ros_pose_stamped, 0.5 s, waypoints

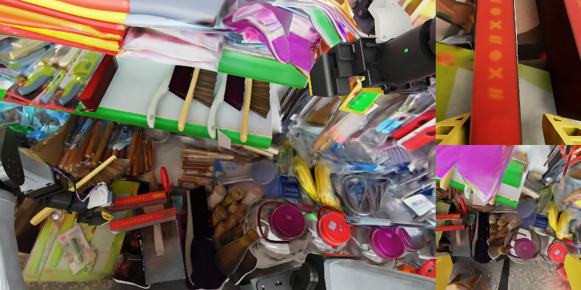R 270 -275 311, 48 1 -88, -2 -100 -3, 93. L 342 221 -266, -6 -66 -75, -100 4 4, 54. Camera 49 16 537, 51 -23 -83, -22 -97 13
right_pose: {position: {x: 0.2703, y: -0.2745, z: 0.3115}, orientation: {x: -0.969, y: 0.013, z: -0.248, w: 0.010}}
right_gripper: {position: 0.0930}
left_pose: {position: {x: 0.3416, y: 0.2210, z: -0.2659}, orientation: {x: 0.654, y: -0.670, z: 0.230, w: 0.266}}
left_gripper: {position: 0.0536}

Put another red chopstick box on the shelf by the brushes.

right_pose: {position: {x: 0.2702, y: -0.2745, z: 0.3115}, orientation: {x: -0.969, y: 0.013, z: -0.248, w: 0.010}}
left_pose: {position: {x: 0.3505, y: 0.2160, z: -0.2701}, orientation: {x: 0.657, y: -0.660, z: 0.252, w: 0.262}}
left_gripper: {position: 0.0545}
